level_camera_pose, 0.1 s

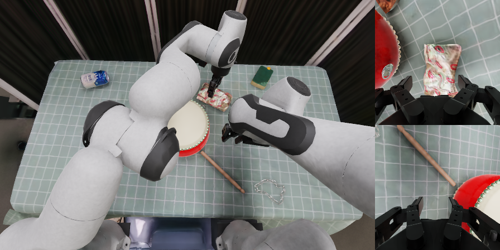R 174 732 227, -31 94 -13, -95 -31 4, 47. L 127 775 470, -8 97 -21, 44 22 87, 85. Camera 855, 1 93 36, 100 -1 0
R543683307469594487405469504047 L532694367492597479544522587085

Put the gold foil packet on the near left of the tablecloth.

R545682303477597487404476486047 L532695371491598481543521588085
